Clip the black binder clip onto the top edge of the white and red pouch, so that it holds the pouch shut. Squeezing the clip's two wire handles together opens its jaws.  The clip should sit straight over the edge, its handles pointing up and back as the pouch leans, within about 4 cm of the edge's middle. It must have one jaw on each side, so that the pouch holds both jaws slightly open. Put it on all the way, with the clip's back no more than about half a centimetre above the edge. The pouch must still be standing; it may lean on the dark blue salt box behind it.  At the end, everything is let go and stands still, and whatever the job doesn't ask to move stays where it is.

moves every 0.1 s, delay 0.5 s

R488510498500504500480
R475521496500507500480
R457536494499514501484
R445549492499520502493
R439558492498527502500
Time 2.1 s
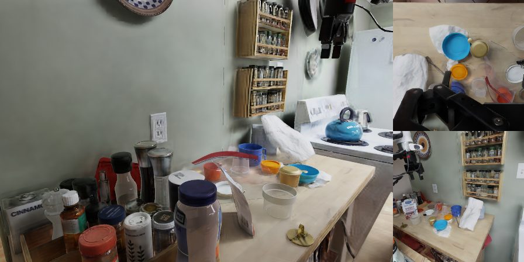C512 R599487424499600509427505432087e681439333

R438562493498531502500
R439563495497535502500
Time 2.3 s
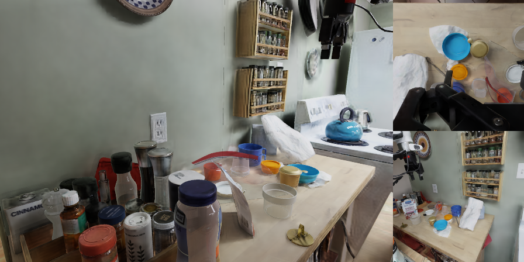C512 R598488424499600509426505433079e681439333

R440564496497538502500
R442565496497540503500
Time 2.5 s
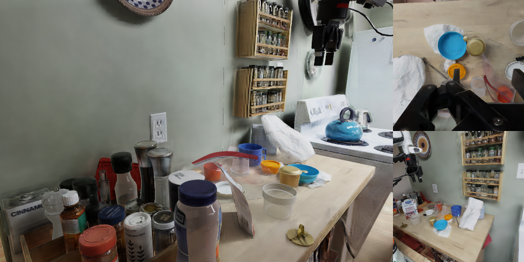C512 R592492422499600509422504438067e678437334

R442566496497541503500
R444568495496540503500
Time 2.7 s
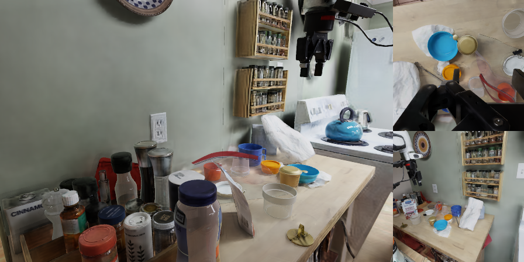C512 R582500420499600508415503448067e674435337

R446569495496540503500
R448571496496538503500
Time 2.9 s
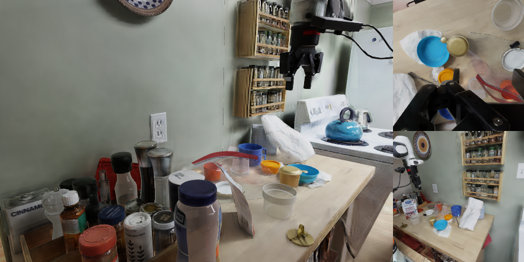C512 R573510418499600507407502463067e667432340

R448572496496536503500
R452574498496532503500
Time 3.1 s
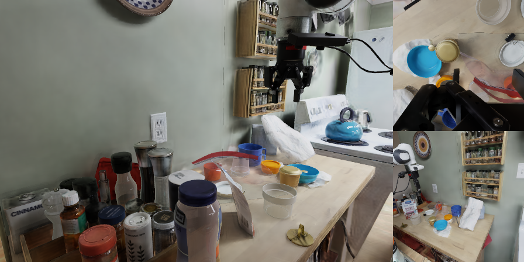C512 R564519417499600507402501482067e660429344

R454577498496529503500
R461576499495522502500
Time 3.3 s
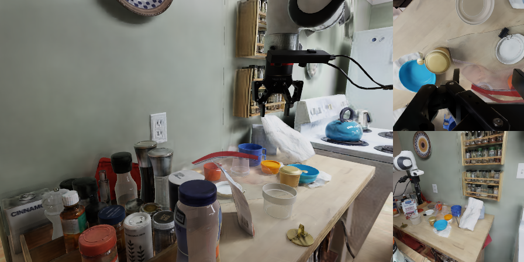C512 R557529416499600506400499502067e652427349

R467575499495516502500
R475563499495510502500
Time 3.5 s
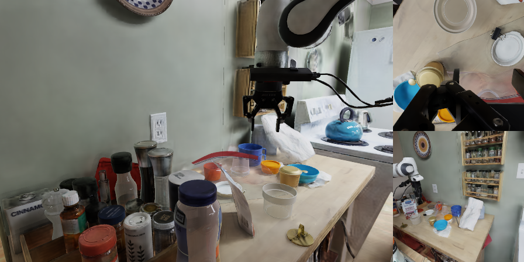C512 R550540415499600505402498521067e645426356

R481552501496506502500
R487532501498504502500
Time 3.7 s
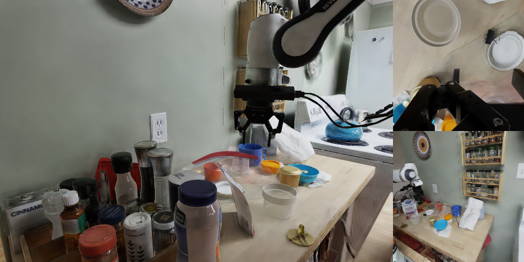C512 R544551414499600506407497536067e638426366

R490515502
R492503502
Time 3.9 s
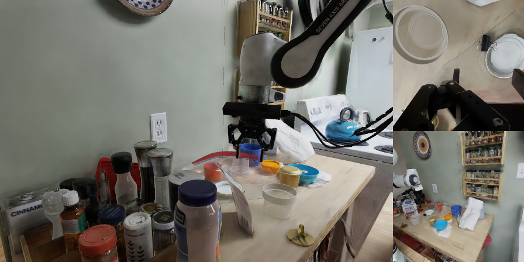C512 R540562413499600505411497546067e632428378

R494498503
R496497503
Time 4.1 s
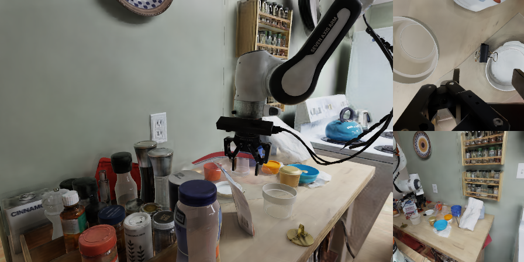C512 R537572413498600503413497550067e626432389

R498498503
R499498503
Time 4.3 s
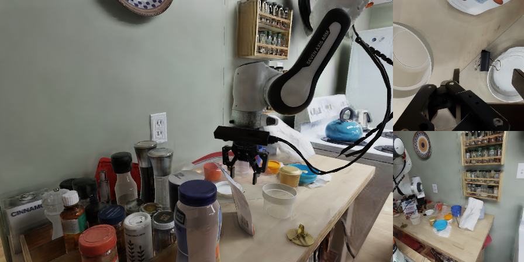C512 R536578413498600501414498551067e623434395

R500499503
R500499502
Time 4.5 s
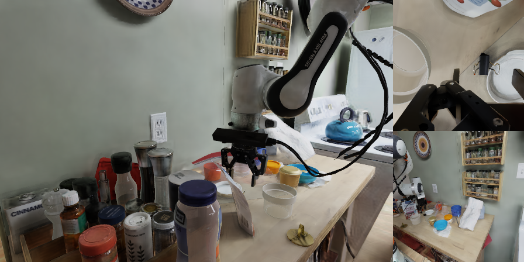C512 R535578412498600500414498551067e622435396

hold
hold
